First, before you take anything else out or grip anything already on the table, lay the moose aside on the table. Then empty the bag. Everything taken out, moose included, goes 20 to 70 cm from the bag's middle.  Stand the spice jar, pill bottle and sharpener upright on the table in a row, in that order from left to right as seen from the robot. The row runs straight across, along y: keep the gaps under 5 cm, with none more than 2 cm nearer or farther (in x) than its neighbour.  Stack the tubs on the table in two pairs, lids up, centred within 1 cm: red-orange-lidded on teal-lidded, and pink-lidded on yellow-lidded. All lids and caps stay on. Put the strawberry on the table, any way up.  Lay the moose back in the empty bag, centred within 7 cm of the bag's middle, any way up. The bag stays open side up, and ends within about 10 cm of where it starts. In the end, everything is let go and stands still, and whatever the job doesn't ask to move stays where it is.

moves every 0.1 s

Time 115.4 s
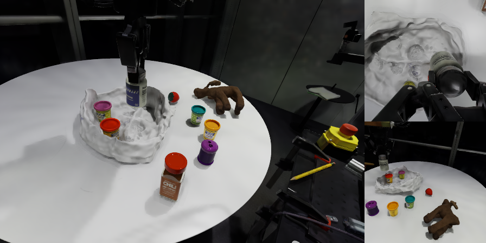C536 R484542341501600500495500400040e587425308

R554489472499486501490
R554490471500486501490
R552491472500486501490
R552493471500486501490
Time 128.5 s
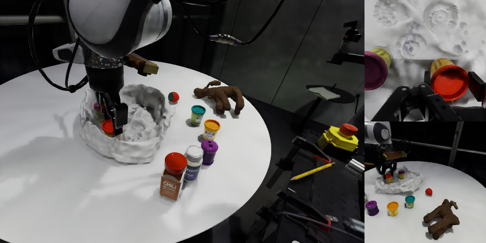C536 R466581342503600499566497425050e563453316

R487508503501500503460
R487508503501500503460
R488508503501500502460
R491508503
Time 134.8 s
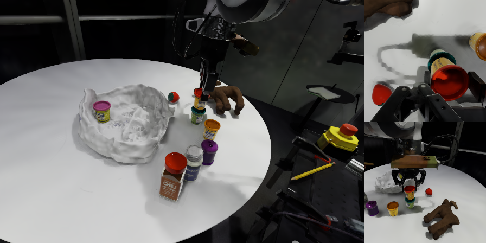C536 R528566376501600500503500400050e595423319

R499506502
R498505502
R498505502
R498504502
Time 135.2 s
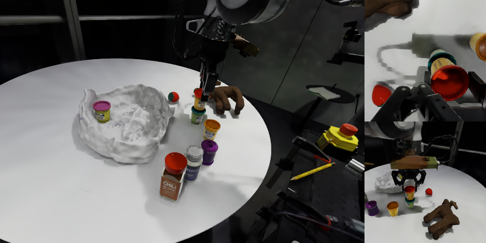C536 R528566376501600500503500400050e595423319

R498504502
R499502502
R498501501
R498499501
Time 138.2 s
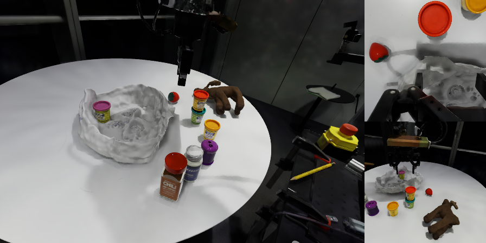C536 R507554372499600500505500400070e591425317

R451509499
R457508499
R455510498500503500500
R453511497
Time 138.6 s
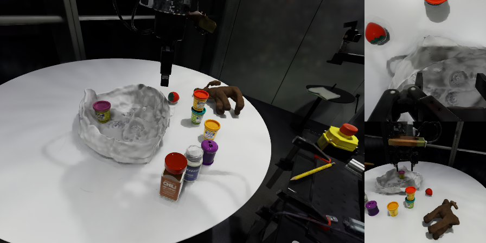C536 R495556371500600500505500400070e584430318

R449512496
R457510496
R455513495
R454514495
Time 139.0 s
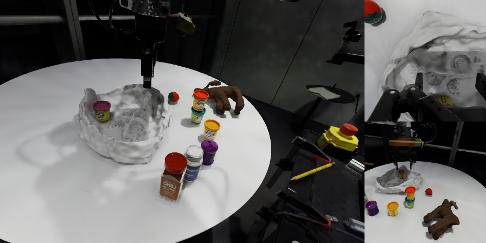C536 R484558370500600501505501400070e577437319

R449516494500502501500
R458513495
R457515494
R455516493499503501500
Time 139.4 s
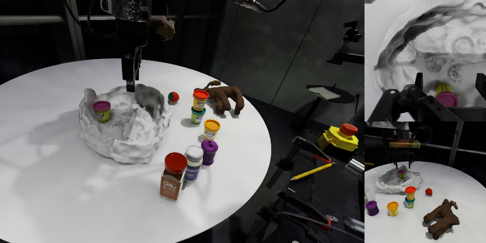C536 R473562368499600501505501400070e570444320

R452516493499503501500
R450517493499503501500
R453517493
R458516494
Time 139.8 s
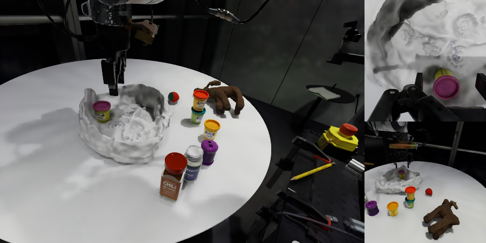C536 R462566366499600501505501400070e564454321

R467513495
R472511496
R476510496
R478509496
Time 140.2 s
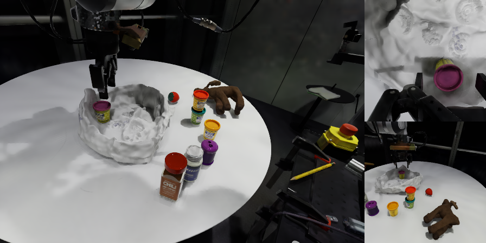C536 R455569366499600501505501400070e560462321

R480508496
R482508495
R485506495
R489507494
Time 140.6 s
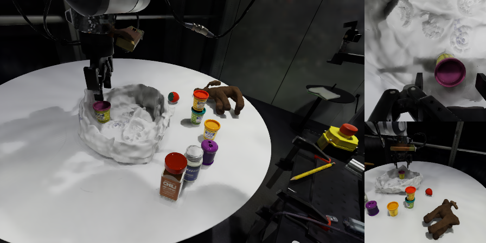C536 R452570366499600501504501400070e558466322

R492508494
R495508493
R495506493
R494504494
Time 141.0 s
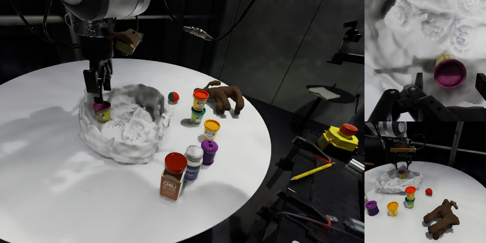C536 R452572366500600501504501400070e558467322

R494502495
R494502495499502502500
R494502495499502502500
R494502495
R494501496
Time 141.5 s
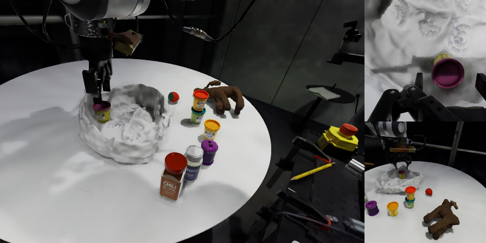C536 R452572365499600500504500400070e558468322

R495501498
R496501500
R497501502
R499501503
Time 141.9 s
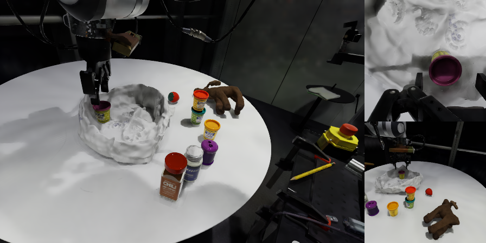C536 R451573364498600500503500400070e558468321

R500500503
R500500502
hold
hold
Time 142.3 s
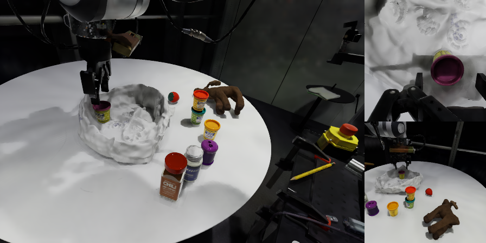C536 R451573364498600500503500400070e557469322

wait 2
R495511501
R490521502
R491529502
R495532502
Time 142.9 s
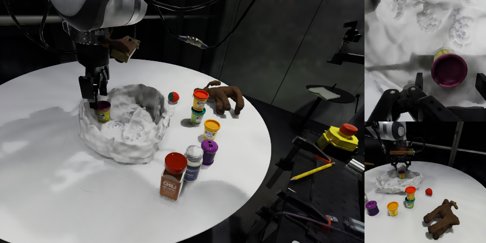C536 R449578364498600500503501400070e556472322

R499525501
R502515501
R501505501500501501460
R501499501500501501460
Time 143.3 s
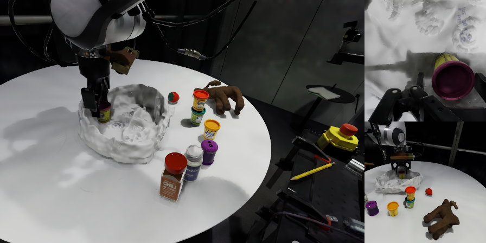C536 R449583364498600501503501400061e555477322

R502497501500501501460
R503498500500501500460
R504498500500500500460
R504498500500500500460
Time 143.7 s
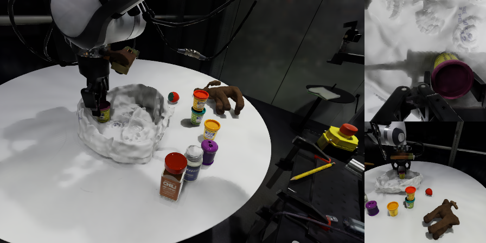C536 R449583364497600501503501400051e555477322

R504498500500500500460
R504498500
R504498499
R504498499
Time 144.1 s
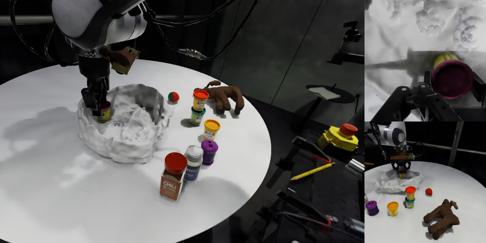C536 R449583365497600501503501400051e556476322

R504498499
R512488497
R520477495500501499490
R535465493500503499490
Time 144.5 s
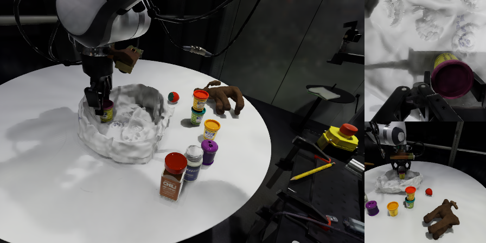C536 R452581364497600501502501400051e557470321

R548456491500505499490
R555458491500506499490
R559463491500506499490
R557470490499505500490
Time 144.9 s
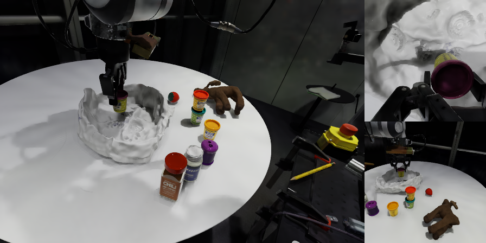C536 R465570364498600501496501400051e564453319

R555476490500505500490
R553478491500505500490
R551478491500505500490
R549478492500504501490
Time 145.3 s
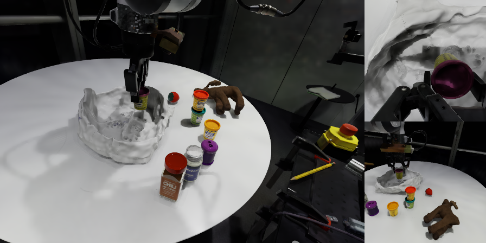C536 R480565362499600501491501400051e573439316

R548478492500504501490
R547478493501504501490
R546479494501505501490
R545480495501505501490
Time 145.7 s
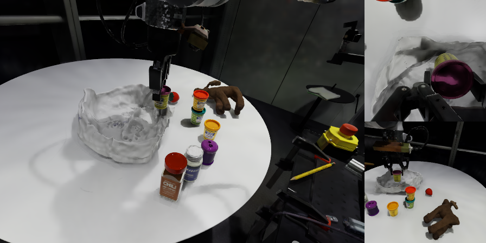C536 R495561360499600500486500401051e583430314

R543481496501505501490
R543483497502505501490
R543485498502505501490
R543487498502505501490
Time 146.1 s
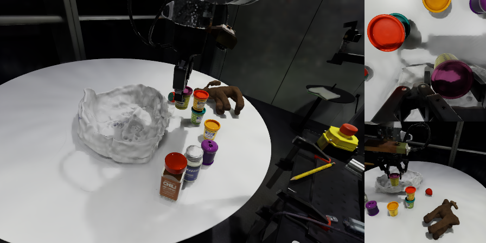C536 R510559358499600499480499402051e593423312

R543490499502506502490
R542493500503506502490
R534494501503506502490
R530498502503505501490
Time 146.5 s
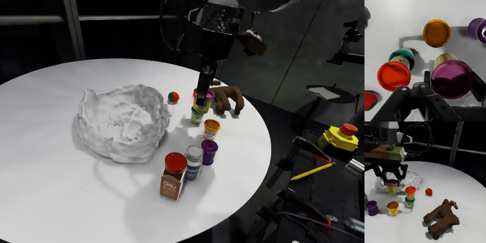C536 R525560357499600500474500404051e602418311

R523500503502504501490
R518501505502503501490
R508498507502501502490
R503499509503501502490
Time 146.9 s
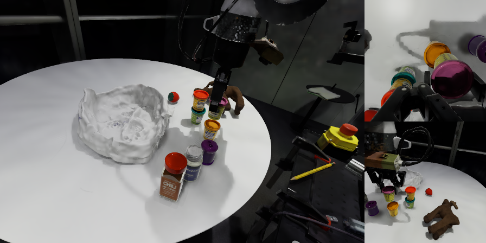C536 R534562355499600499470499405051e606416311

R499500510503501502490
R498501511503502501490
R497502512
R494500512
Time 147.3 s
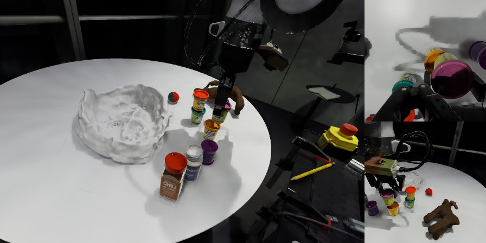C536 R537564354499600500468499405051e606416311

R493500512
R493500512
R494501511
R494501511
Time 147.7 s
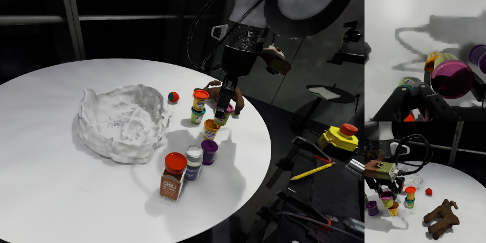C536 R538566354499600500468500405051e606416311

R492499512
R490498513
R488496514
R487496514
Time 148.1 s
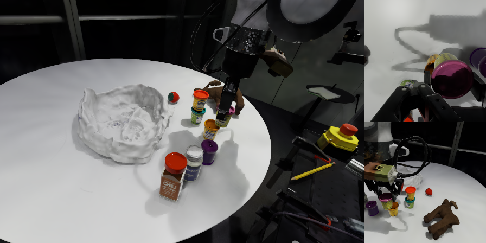C536 R539566353499600500468500405051e606416311

R487496514
R487496514
R488496513
R489497511
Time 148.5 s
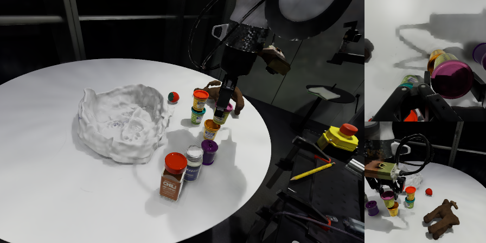C536 R537565356497600502468501405051e606416311

R493500507
R497502502
R500503499
R501502497
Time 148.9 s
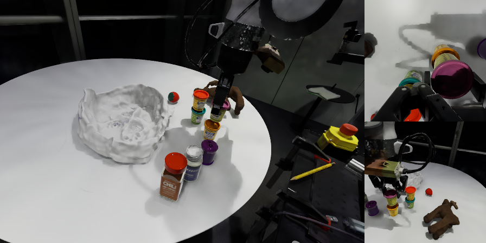C536 R536565358498600503468502405051e605417312

R501500497
R501499497
R501498498
R501498499
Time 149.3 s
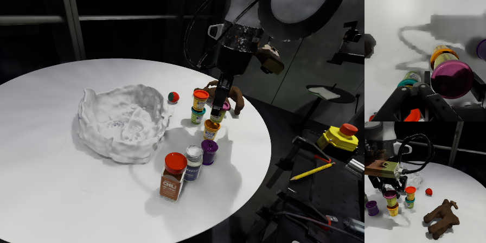C536 R536566357498600502468502405051e604417312

R501498499
R501498499
R501498499
hold
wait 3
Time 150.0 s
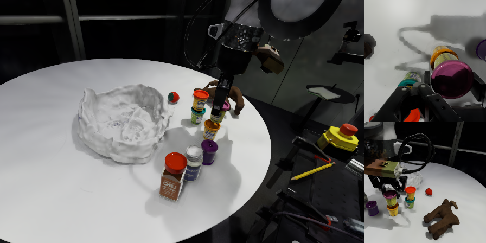C536 R536566357499600502468502405051e604417312

hold
hold
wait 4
R498505501
R495508502
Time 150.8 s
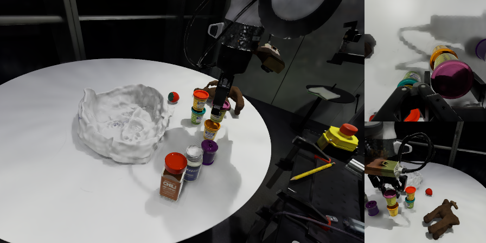C536 R536565357498600502468501405050e605417311

R492510503
R491512504
R489514505
R490513505
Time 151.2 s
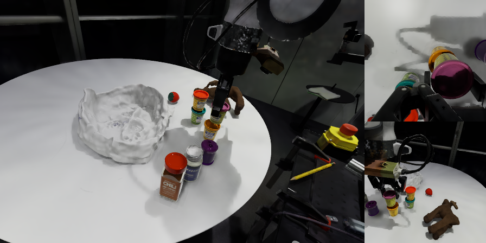C536 R536566356499600502468501405050e604417312

R492513505
R494512505
R495511504
R494509505
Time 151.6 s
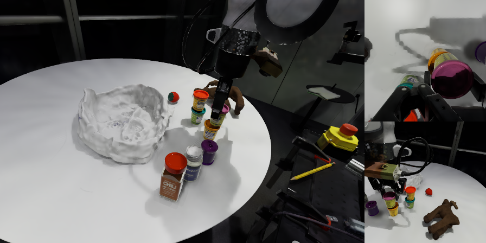C536 R536568356500600501468501405050e602418312

R493508505
R493507505
R493507505
R493507505
R495507504
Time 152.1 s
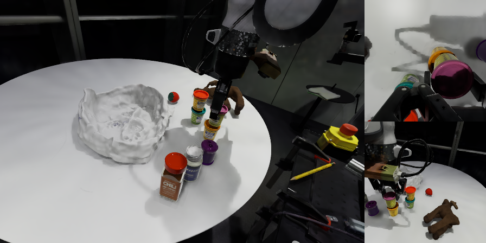C536 R535569356499600502467501405050e601418312

R496506504
R497503503
R497500502
R498499501
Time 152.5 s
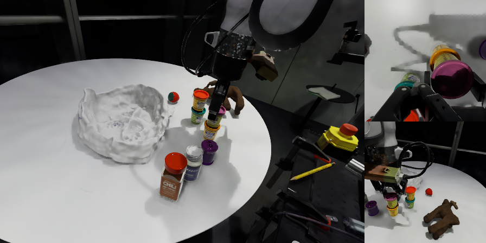C536 R534570357498600502468502405050e600419313

hold
hold
hold
hold
R501499499499500500526
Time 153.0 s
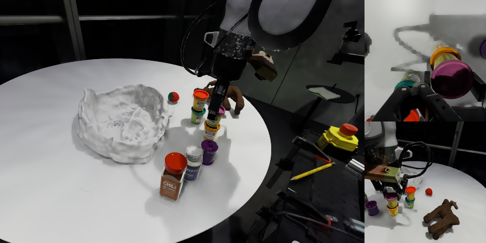C536 R534570357498600502468502405051e600419313

R501499499499500500526
R501499499499500500526
R501499499500500500518
R501499499500500500508
